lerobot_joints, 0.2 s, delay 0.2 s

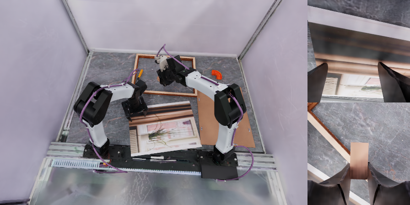R joints 35 113 86 -18 -7 -8, 413 5 127, 51 51 -70, 71 -70 0, 24. L joints -30 103 57 -45 0 -55, 219 143 15, -2 0 -100, 42 -91 -1, 80. Camera -166 33 910, 48 2 -88, 6 -100 1
{"right_j1.pos": 34.6, "right_j2.pos": 112.8, "right_j3.pos": 86.2, "right_j4.pos": -18.4, "right_j5.pos": -6.8, "right_j6.pos": -7.6, "right_grip.pos": 29, "left_j1.pos": -29.9, "left_j2.pos": 102.8, "left_j3.pos": 57.4, "left_j4.pos": -45.3, "left_j5.pos": 0.2, "left_j6.pos": -54.7, "left_grip.pos": 96}

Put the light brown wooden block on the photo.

{"right_j1.pos": 32.7, "right_j2.pos": 99.1, "right_j3.pos": 70.0, "right_j4.pos": -14.0, "right_j5.pos": -10.4, "right_j6.pos": -10.0, "right_grip.pos": 0, "left_j1.pos": -29.9, "left_j2.pos": 102.8, "left_j3.pos": 57.4, "left_j4.pos": -45.3, "left_j5.pos": 0.2, "left_j6.pos": -54.7, "left_grip.pos": 96}
